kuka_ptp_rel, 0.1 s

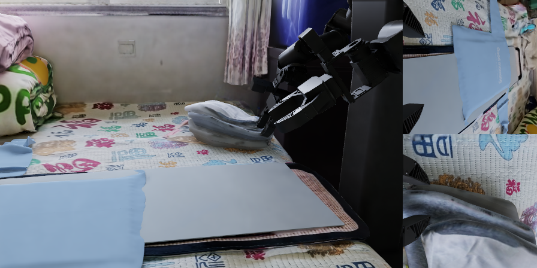R joints 22 -28 15 -112 -48 55 -52, 238 -310 80, 33 -34 -88, -3 -94 35, 48. L joints 34 9 2 -138 4 45 -4, 366 231 256, 80 -10 -59, -13 -99 -1, 94. Camera 592 1034 494, -9 -95 -30, -100 10 0

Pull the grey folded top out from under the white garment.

R: PTP_REL {A1 -0.26, A2 0.06, A3 0.32, A4 0.74, A5 0.37, A6 -0.42, A7 0.40}
R: GRIP(47.8)
